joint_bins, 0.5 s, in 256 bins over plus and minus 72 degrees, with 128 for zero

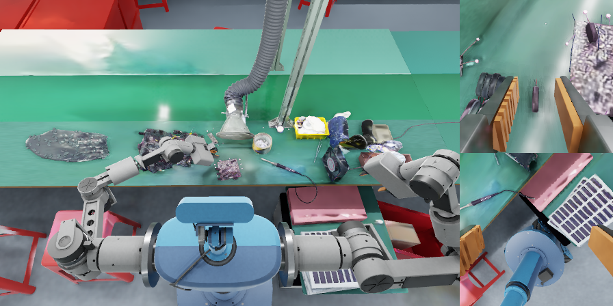R joints 64 6 -115 -58 -128 -92, 220 -486 343, 27 4 -96, -66 -72 -22, 68. L joints 12 76 -69 -90 42 15, 502 39 37, 27 -61 -74, -92 -40 0, 24. Camera -132 -26 1128, 51 0 -86, 0 -100 0

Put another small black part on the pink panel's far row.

128 128 128 128 128 128 255 130 130 134 123 128 139 53
